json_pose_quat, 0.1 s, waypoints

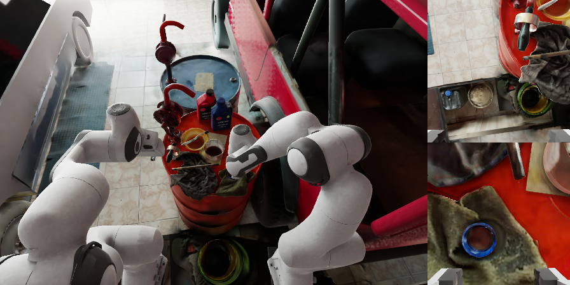R 428 -89 74, -3 -1 -100, 100 -8 -3, 54. L 330 314 297, -1 0 -100, 1 -100 0, 78. Camera -144 34 1101, 57 -1 -82, 1 -100 2
{"right": {"position": [0.428, -0.089, 0.074], "rotation": [0.007, -0.735, -0.678, 0.015], "gripper": 0.054}, "left": {"position": [0.330, 0.314, 0.297], "rotation": [0.001, 1.000, 0.006, -0.007], "gripper": 0.078}}

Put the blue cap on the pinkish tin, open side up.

{"right": {"position": [0.401, -0.073, 0.079], "rotation": [0.002, -0.752, -0.659, 0.004]}}
